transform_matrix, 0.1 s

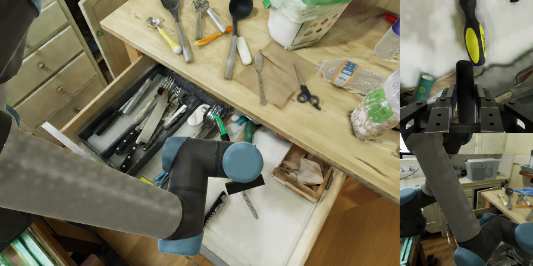R 516 -341 -98, 35 23 -91, -80 57 -17, 21. Camera 232 -451 612, 35 29 -89, 64 -76 1
matrix: -0.480 -0.804 0.351 0.516 -0.788 0.571 0.231 -0.341 -0.386 -0.166 -0.907 -0.098; gripper: 0.021

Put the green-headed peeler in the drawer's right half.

matrix: -0.467 -0.819 0.334 0.497 -0.802 0.551 0.229 -0.452 -0.372 -0.161 -0.914 -0.121; gripper: 0.000
